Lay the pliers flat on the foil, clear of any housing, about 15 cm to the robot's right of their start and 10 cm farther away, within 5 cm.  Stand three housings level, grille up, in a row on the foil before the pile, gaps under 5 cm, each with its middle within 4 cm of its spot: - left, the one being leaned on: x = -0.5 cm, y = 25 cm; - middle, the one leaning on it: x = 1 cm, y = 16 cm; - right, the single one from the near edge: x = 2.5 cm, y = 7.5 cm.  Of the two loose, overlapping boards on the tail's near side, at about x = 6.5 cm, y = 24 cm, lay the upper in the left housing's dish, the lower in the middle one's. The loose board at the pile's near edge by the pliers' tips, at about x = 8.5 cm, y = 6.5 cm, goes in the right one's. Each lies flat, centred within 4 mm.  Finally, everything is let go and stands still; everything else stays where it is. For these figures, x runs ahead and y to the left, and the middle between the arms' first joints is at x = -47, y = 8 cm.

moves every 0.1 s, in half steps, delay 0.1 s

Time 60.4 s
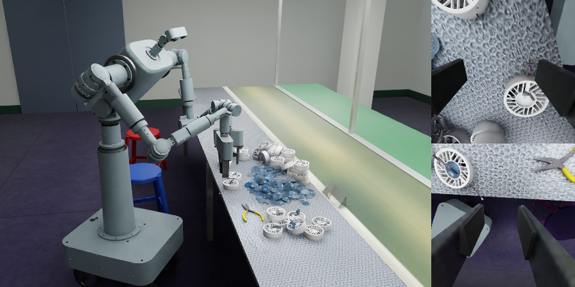C520 R509681654500600500519500402043e447628601 L517701740502600493407505537088e473665808

L481500569511526502500e481508524
L486498552509518501500e486506518
L490500531505510502500e491504510
L497500510e497500503
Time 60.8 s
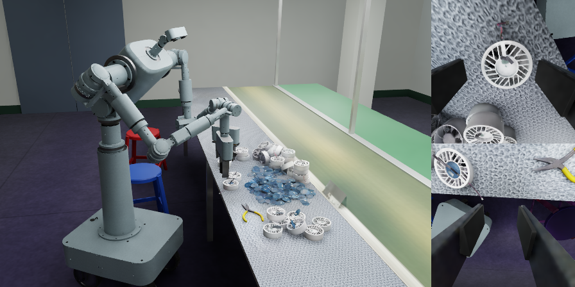C520 R509681654500600500519500402043e447628601 L514701752500600500414500551088e470667812

hold
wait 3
L498506501
L496514501
L494514502
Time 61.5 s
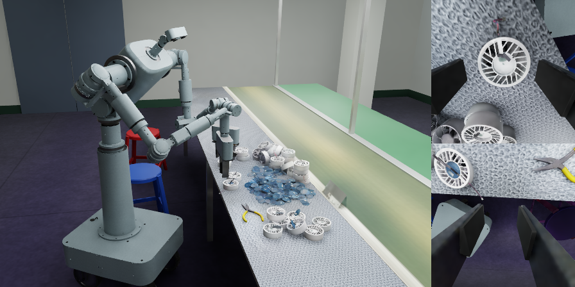C520 R509681654500600500519500402043e447628601 L514701752500600500414500551088e469667813

L497512503
L497512503
L498510501
L498510501
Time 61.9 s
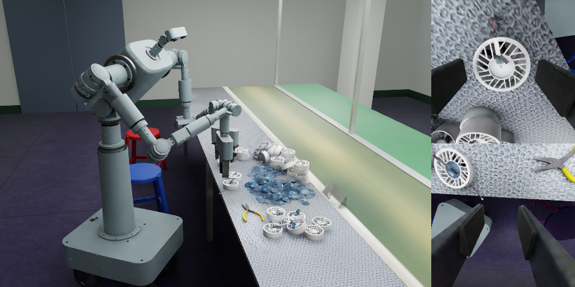C520 R509681654500600500519500402043e447628601 L513704753500600500414500551088e468668814

L500508500
L500508500
L501508502
L501506502e488502496
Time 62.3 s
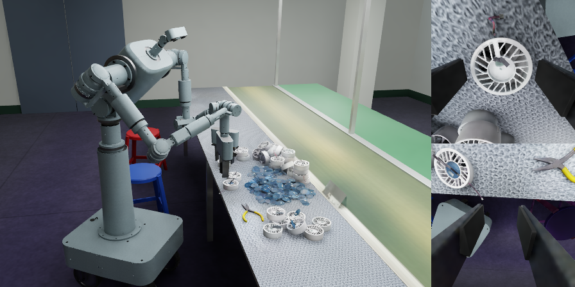C520 R509681654500600500519500402043e447628601 L513706753500600500414500551088e467668815

L498506501e487502494
L497504499
L500504500
L500504500
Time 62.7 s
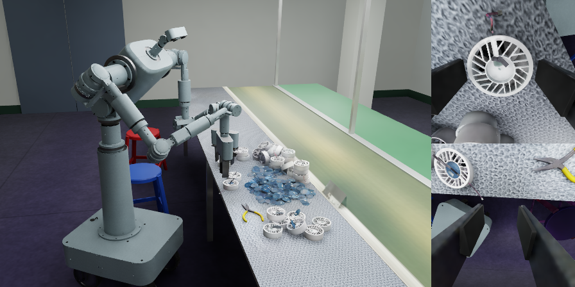C520 R509681654500600500519500402043e447628601 L513707753500600500414500551088e466668814

L500504500
L500506500
L500506500
L500504500
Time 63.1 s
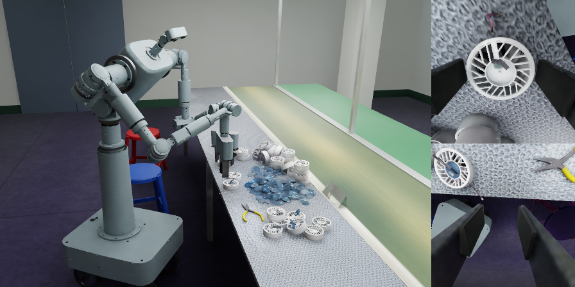C520 R509681654500600500519500402043e447628601 L513708753500600500414500551088e465668815

L500504500
L500504500
L500504500
Le490502495
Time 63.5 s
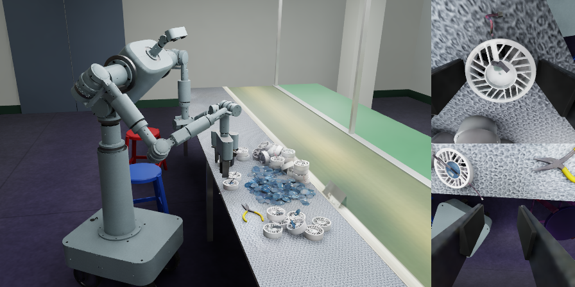C520 R509681654500600500519500402043e447628601 L513709752500600500414500551088e465668815

Le490502495
hold
hold
hold
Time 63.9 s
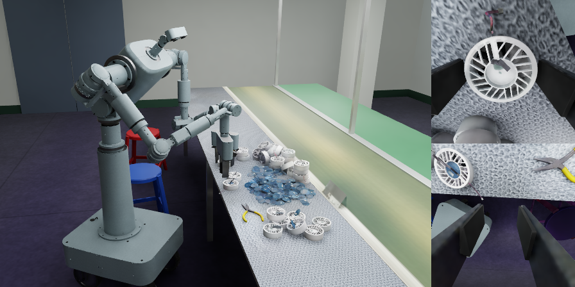C520 R509681654500600500519500402043e447628601 L513709753500600500414500551088e464668814

L501500502500500500474
L500500500500500500474
L500500500500500500488
L500500500500500500488
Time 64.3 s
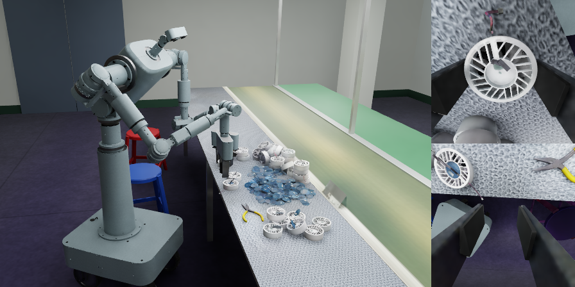C520 R509681654500600500519500402043e447628601 L513709753500600500414500551075e464668814

L500500500500500500488
L501482497
L504464494
L505476492
L503494497
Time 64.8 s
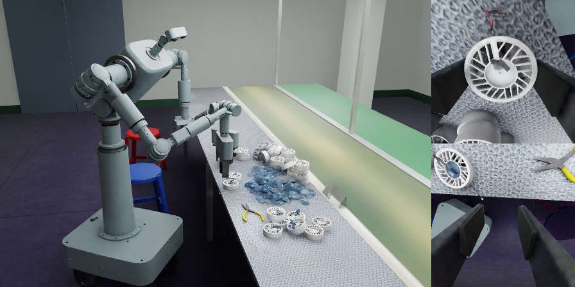C520 R509681654500600500519500402043e447628601 L514705753500600500414500551075e466668812

hold
hold
L510502486500506500490e510498492
L531508452500522500490e536488471
L554508416499536498490e564476448
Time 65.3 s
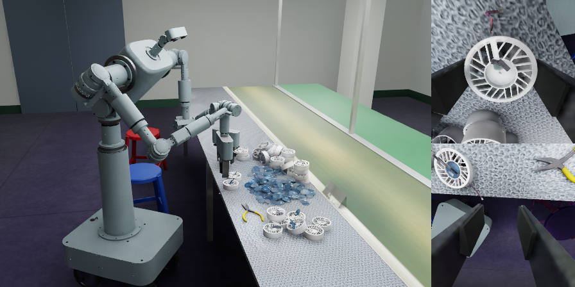C520 R509681654500600500519500402043e447628601 L517706748500600500418500558075e470666808

L564504403499542498490e575466438
L560498415500538500490e570464442
L540494447500522500490e547472461
L516496479500508500490e518488485
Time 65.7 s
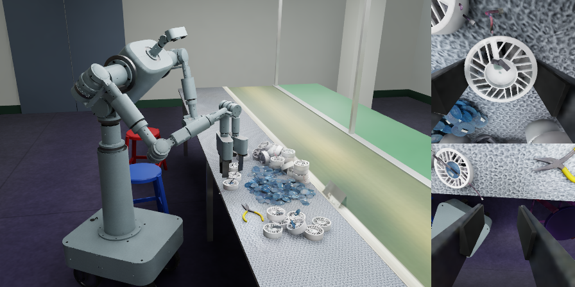C520 R509681654500600500519500402043e447628601 L527707732500600500435500576075e481661799

L505498496
L502500499
hold
hold
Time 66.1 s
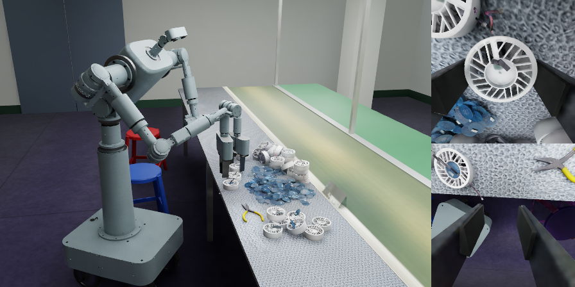C520 R509681654500600500519500402043e447628601 L528706730500600500437500577075e483660798

L498502501
L500504500
L500506500
L501506502
L501504502
L500504500
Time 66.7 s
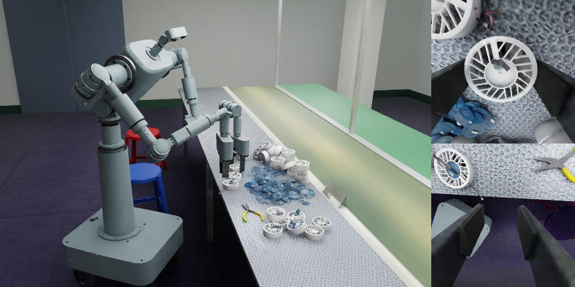C520 R509681654500600500519500402043e447628601 L529707730500600500437501578075e483660798

L498506501
L499506503
hold
L500502500
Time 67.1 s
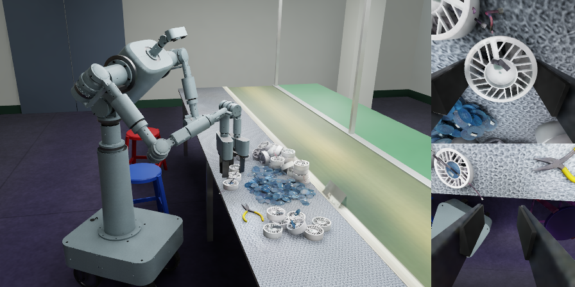C520 R509681654500600500519500402043e447628601 L528708730500600499437501578075e483660798

L500504500
L500506500
L500506500
hold
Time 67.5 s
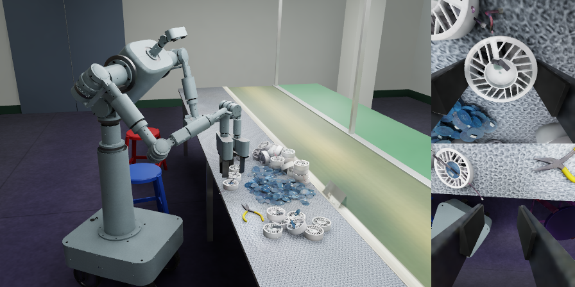C520 R509681654500600500519500402043e447628601 L528709730500600499437501578075e482660798

hold
hold
hold
L500500500500500500514
L500500500500500500514
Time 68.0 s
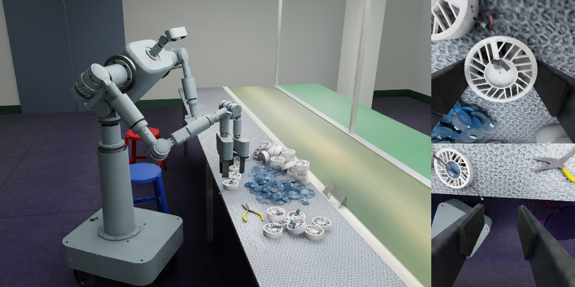C520 R509681654500600500519500402043e447628601 L528709730500600499437501578079e482660798

L500498500
L500496500
L500468500
L500442500
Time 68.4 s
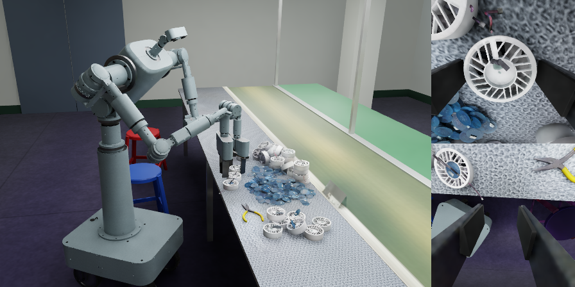C520 R509681654500600500519500402043e447628601 L528708731500600500437500578088e483660798

L503464497
L503492497
hold
hold
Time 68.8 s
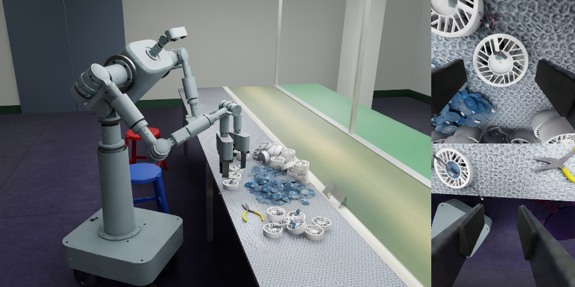C520 R509681654500600500519500402043e447628601 L529702731501600500437500578088e485658796

hold
L520482484500512500460
L542466469500528500460
L552460463499530498472
L552460463501530497489
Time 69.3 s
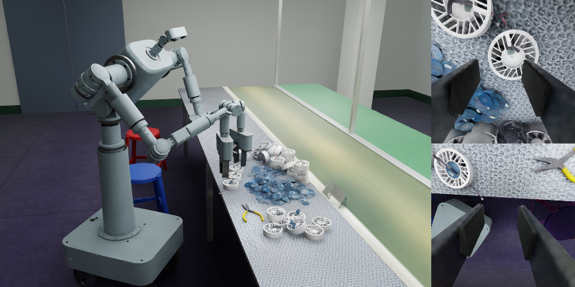C520 R509681654500600500519500402043e447628601 L535697725500600500450500587046e492653792

L550460464502532499500
L552460463500530500500
L531476480499516498500
L506492493
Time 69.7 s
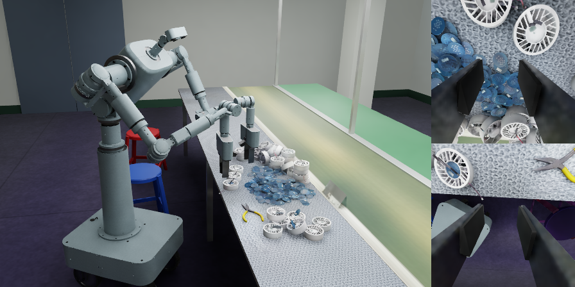C520 R509681654500600500519500402043e447628601 L544690719501600500468500595043e500646787

hold
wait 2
L500538500e487512505
L496608501e464532513
L490622508e459536516
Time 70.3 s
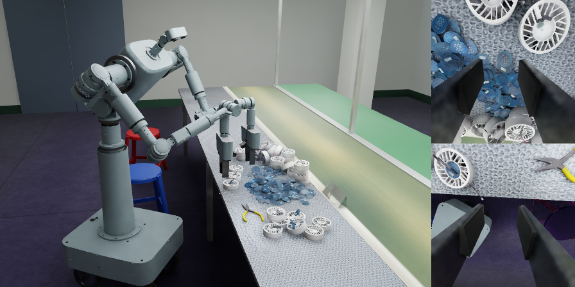C520 R509681654500600500519500402043e447628601 L545696718502600499469501595043e499647786

L490562508e478518508
L497512503
hold
hold
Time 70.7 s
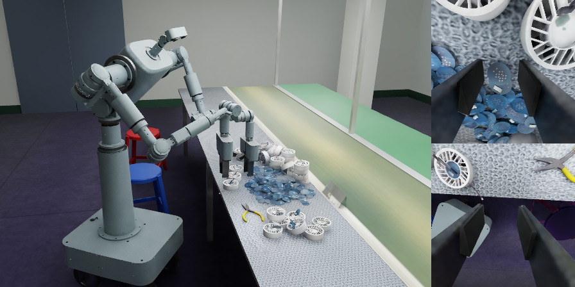C520 R509681654500600500519500402043e447628601 L543708719501600500469500595043e494651788

hold
L499502498
L499504498
L500504500
L500504500
L500506500
L500504500
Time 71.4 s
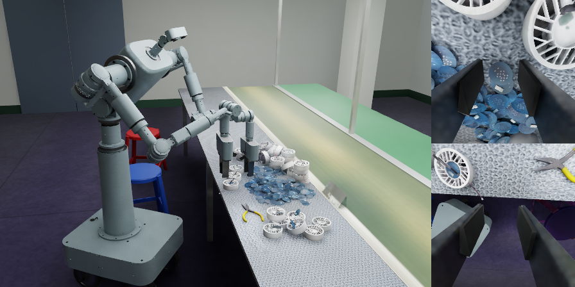C520 R509681654500600500519500402043e447628601 L544709719501600500469500595043e494651788

L500504500
L500506500
L500506500
L500506500
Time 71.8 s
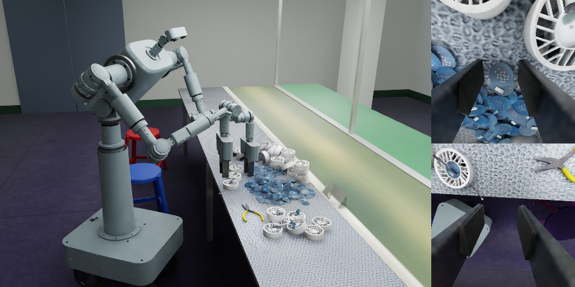C520 R509681654500600500519500402043e447628601 L544709719501600500469500595043e494651788

L500504500
L500504500
L500506500
L500504500
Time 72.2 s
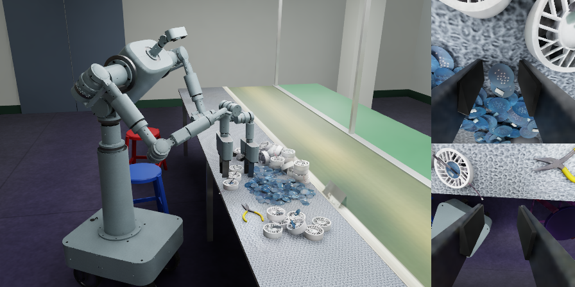C520 R509681654500600500519500402043e447628601 L544711719501600500469500595043e494651788

L500504500
L500506500
L500506500
L500504500
